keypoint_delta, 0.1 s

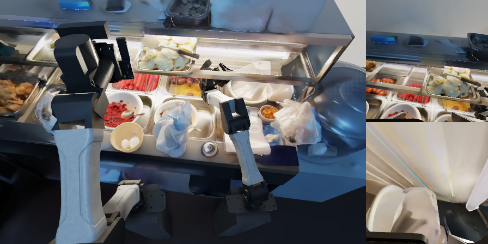R 261 759 786, 79 -1 62, 26 -90 -35, 69. L -196 370 441, -4 21 98, 100 -2 4, 74. Camera 842, -2 83 55, 100 2 0

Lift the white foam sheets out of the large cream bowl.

R499507504489497513506501495 L500500500
